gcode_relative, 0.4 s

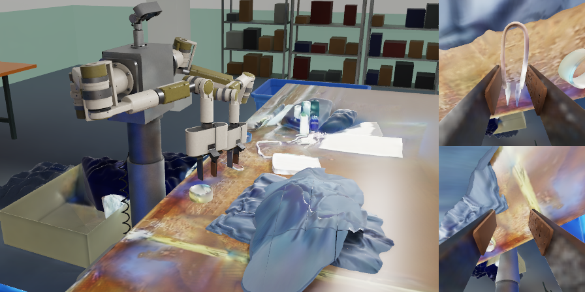R 400 -302 243, 0 0 -100, -56 -83 0, 45. L 346 138 107, -1 0 -100, -34 -94 1, 31. Camera 940 -1679 883, -32 88 -34, 94 34 0

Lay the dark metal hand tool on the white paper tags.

T1 G91 G1 X0.0 Y0.0 Z0.0 A0.0 B0.0 C0.0 S44.0
T2 G91 G1 X69.1 Y87.2 Z-1.1 A-0.2 B0.3 C10.6 S0.0
